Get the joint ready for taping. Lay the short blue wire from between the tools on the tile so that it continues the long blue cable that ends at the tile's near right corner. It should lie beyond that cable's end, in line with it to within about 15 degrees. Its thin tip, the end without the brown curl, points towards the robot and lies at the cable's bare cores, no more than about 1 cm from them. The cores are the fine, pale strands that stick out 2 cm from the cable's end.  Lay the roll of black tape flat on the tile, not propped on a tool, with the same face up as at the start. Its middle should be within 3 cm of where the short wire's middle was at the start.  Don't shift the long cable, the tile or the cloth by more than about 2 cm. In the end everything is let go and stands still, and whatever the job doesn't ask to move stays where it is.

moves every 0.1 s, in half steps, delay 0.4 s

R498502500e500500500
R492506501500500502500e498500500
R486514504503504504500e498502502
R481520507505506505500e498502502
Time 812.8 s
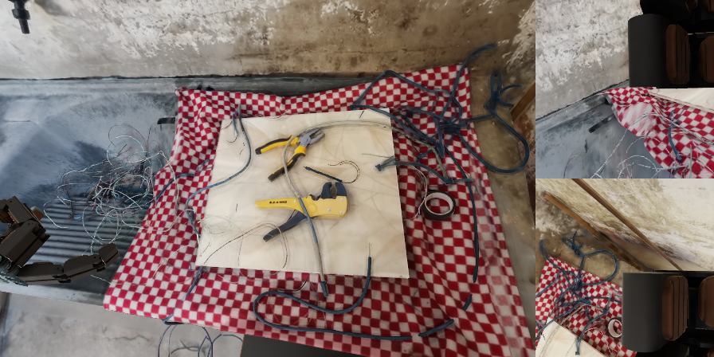C563 R594547257510563577510422562145e588480216 L394600285512535593599502486147e356586224

R473526510508506509500e498502502
R467530511510508511500e498504502
R462534514510512511500e495506505
R458538515510516513500e493508507
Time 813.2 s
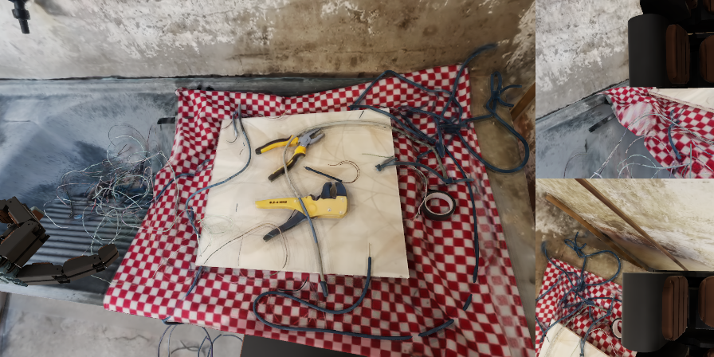C563 R592549259512561578512421560145e588481217 L394600285512535593599502486147e355586224

R452542516510518515500e495508507
R446544517510520515500e493510509
R442546515511522517500e493510509
R437546514511526518500e495508507
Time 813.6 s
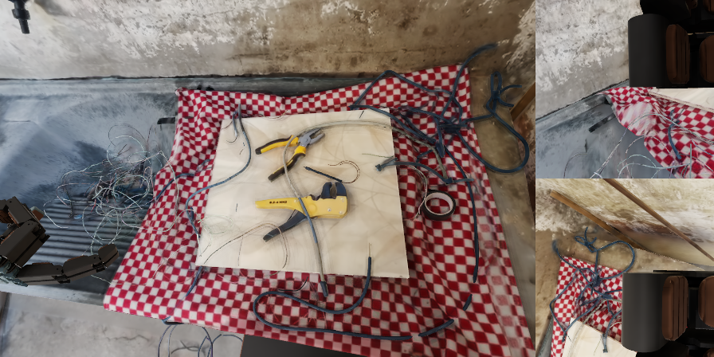C563 R584556262515555582524417551144e587482218 L394600285512535593599502486147e355586224

R433544513511530518500e493510507
R429544513509534521500e491510509
R429544513507536521500e491512509
R429542511505538521500e491514509
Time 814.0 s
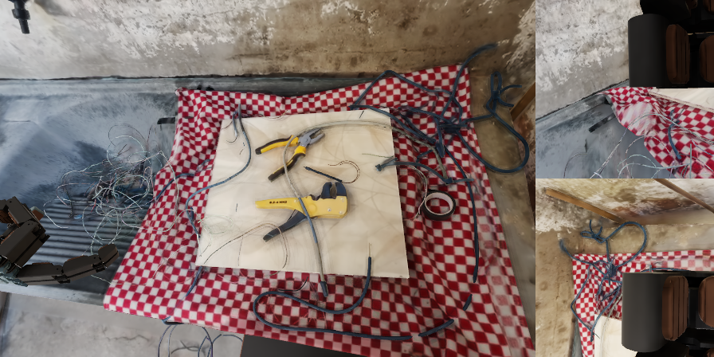C563 R572566267524549584543417536144e586484220 L394600285512535593599502486147e355586224

R425540510504542524500e491512509
R425538510502546524500e491514509
R427536510500548524500e491514509
R429532509498548525500e491514509
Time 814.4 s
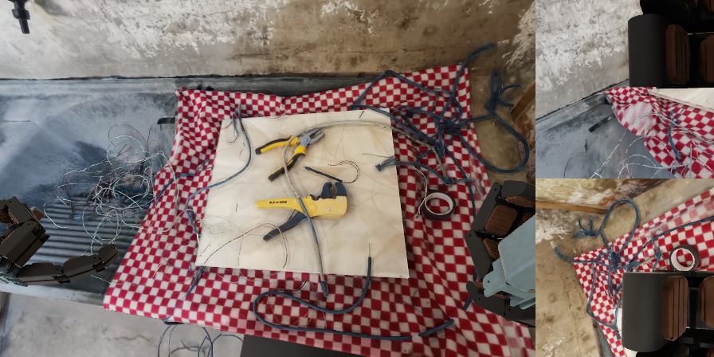C563 R557576270541547578563424514144e584487222 L394600285512535593599502486147e355586224

R431530509496550525500e491514509
R433528513494552525500e491514509
R437524514492554526500e489514510
R442522515492554526500e491514508
